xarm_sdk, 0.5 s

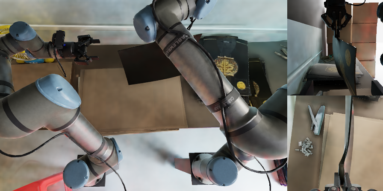R 545 -57 403, -1 0 -100, -98 -19 1, 9. L 540 219 331, 0 -100 0, -100 0 0, 87. Camera 66 16 1002, 34 0 -94, -2 -100 -1
right.set_servo_cartesian([545.0, -56.8, 402.8, 179.7, 0.0, -78.8])
right.set_gripper_position(83)
left.set_servo_cartesian([539.7, 219.3, 331.5, -33.9, -89.8, 123.6])
left.set_gripper_position(844)

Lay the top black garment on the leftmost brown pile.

right.set_servo_cartesian([540.4, -19.1, 403.5, 179.9, -0.1, -90.3])
right.set_gripper_position(0)
left.set_servo_cartesian([539.6, 219.0, 331.7, -30.5, -89.9, 120.3])
